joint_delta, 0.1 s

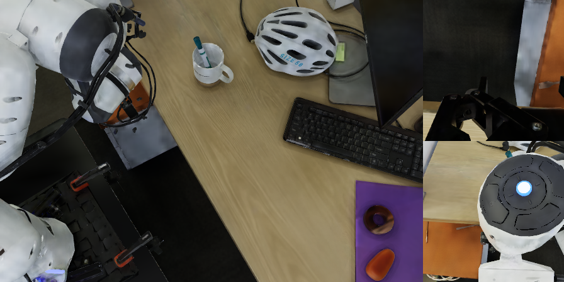R joints 23 47 9 -126 -79 167 109, 362 288 10, 12 -7 -99, 6 100 -6, 88. Camera 235 -329 1167, 21 30 -93, 82 -57 0

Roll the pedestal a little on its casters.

R572586460604380540639501
